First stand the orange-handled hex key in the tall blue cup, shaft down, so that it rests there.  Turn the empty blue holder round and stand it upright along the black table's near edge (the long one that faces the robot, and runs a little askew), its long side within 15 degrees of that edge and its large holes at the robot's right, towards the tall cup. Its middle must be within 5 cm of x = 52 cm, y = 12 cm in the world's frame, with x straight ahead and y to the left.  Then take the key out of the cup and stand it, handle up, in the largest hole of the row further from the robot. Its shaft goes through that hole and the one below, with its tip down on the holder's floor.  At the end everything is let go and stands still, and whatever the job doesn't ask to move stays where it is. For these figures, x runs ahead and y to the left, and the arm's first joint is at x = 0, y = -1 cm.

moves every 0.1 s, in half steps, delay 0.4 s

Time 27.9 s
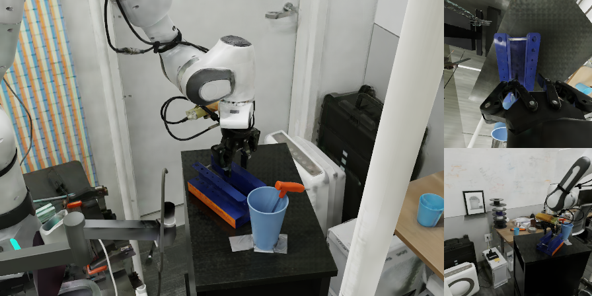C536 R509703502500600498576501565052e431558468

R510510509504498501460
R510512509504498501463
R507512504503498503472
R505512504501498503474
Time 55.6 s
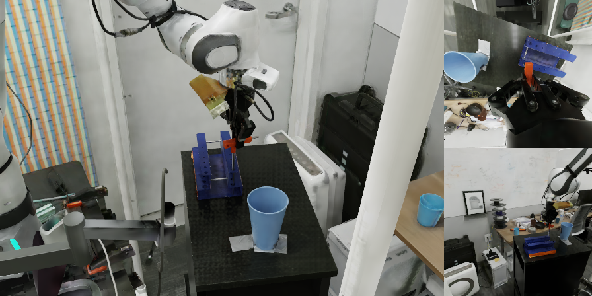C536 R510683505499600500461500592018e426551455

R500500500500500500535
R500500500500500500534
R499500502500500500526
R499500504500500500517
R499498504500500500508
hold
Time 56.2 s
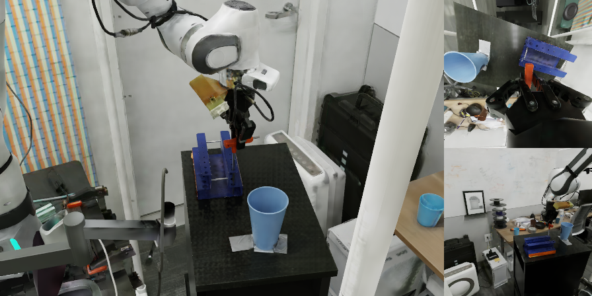C536 R510683504499600500461500592031e426551455

hold
hold
hold
hold
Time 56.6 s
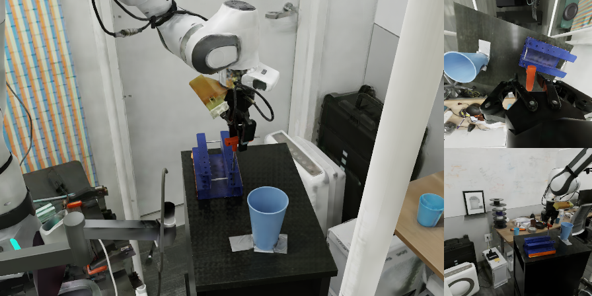C536 R510683504499600500461500592053e425551455

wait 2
R502482501
R502464501
R500438500
R498416499
R496410501
R491414503
R488432505
R488450505
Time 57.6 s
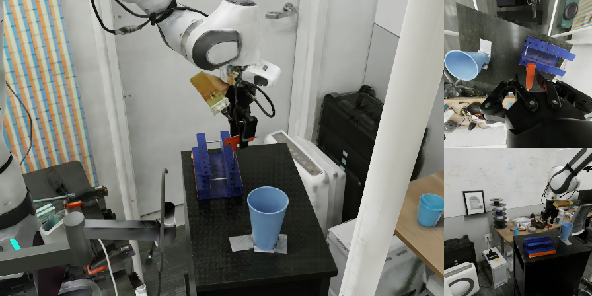C536 R511679504500600499461500592053e424550455

R488470505503496503500
R490484505503496503500
R489492507503496503500
R489494507503496505500
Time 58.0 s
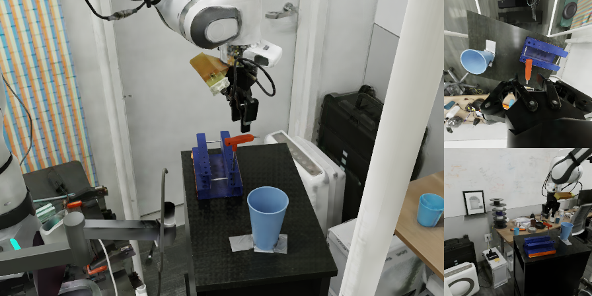C536 R511668504501600498463502593053e418547454

R489494507503496505500
R491494508503496503500
R494494506503496503500
R497494503
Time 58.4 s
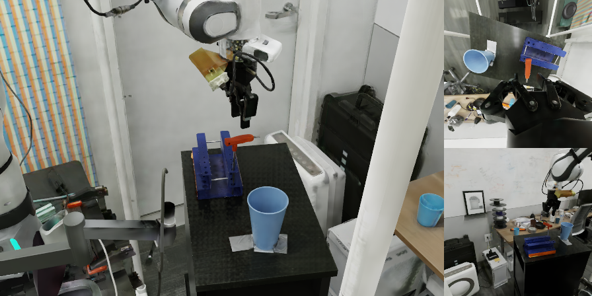C536 R511666504501600498463502593053e417546453

R498496499
R501498496
R501500496
hold
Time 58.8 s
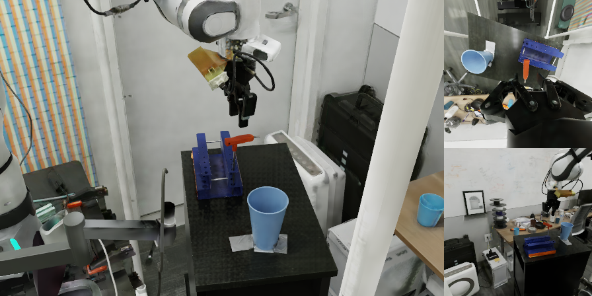C536 R510666505499600500461500592053e417546453

hold
hold
hold
hold
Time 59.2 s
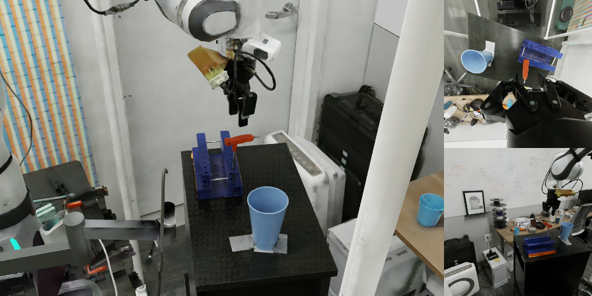C536 R510665505499600500461500592053e416546453

hold
hold
hold
hold
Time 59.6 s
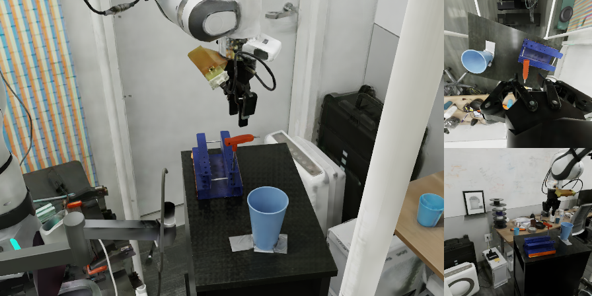C536 R510665505499600500461500592053e416546453

hold
hold
hold
hold
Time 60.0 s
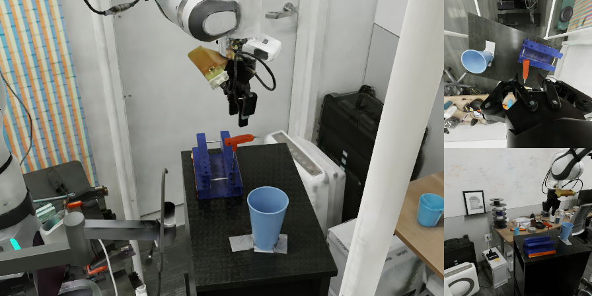C536 R510665505499600500461500592053e416546453

hold
hold
hold
hold
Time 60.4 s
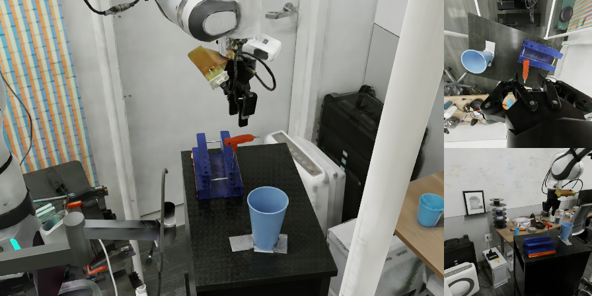C536 R510665505499600500461500592053e416546453

done
